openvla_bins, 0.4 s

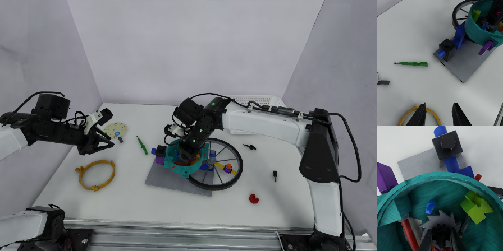R -11 103 662, -34 57 75, 51 -55 66, 20. L -275 55 617, 59 24 77, 57 56 -60, 25. Camera 666, 2 -75 -66

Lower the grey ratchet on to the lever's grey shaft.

129 125 125 129 127 129 95 128 128 128 128 128 128 64
